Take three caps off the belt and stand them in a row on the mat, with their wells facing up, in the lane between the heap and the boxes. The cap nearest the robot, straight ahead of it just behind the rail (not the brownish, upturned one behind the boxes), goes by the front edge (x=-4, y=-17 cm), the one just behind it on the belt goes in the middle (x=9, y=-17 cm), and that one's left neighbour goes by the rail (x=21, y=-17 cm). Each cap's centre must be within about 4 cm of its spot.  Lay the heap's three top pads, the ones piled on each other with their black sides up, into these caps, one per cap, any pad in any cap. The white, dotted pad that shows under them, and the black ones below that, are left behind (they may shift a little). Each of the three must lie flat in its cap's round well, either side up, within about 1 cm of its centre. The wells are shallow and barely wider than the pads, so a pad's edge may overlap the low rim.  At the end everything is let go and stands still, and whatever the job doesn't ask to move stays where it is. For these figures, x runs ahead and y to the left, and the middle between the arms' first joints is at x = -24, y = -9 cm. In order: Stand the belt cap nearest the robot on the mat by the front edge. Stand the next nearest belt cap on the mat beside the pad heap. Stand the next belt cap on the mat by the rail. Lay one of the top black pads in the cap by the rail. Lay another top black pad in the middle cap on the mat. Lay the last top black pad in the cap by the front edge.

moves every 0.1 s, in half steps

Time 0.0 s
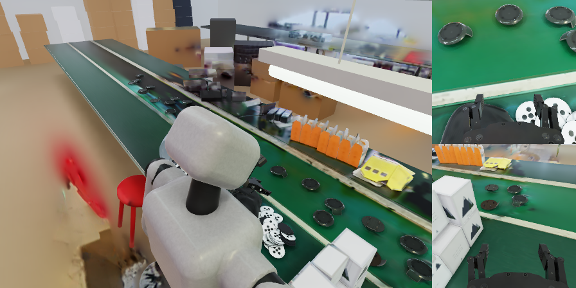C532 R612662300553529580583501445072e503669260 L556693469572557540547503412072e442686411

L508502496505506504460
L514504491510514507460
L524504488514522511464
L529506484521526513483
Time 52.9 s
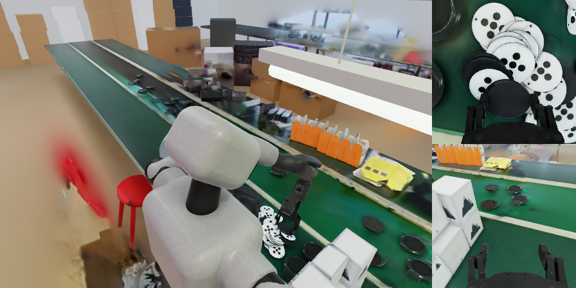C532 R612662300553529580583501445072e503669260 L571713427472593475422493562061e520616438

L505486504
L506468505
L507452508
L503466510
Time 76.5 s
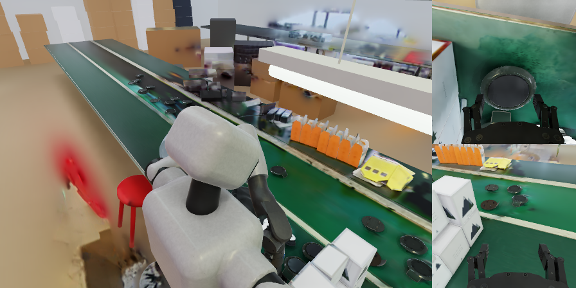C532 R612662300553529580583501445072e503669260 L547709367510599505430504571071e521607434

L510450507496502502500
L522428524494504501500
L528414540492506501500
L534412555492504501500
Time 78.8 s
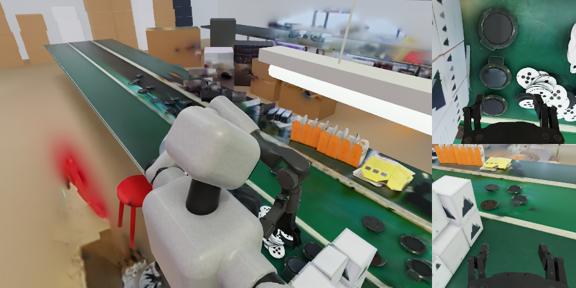C532 R612662300553529580583501445072e503669260 L557678385505600494435508576071e504589447

done
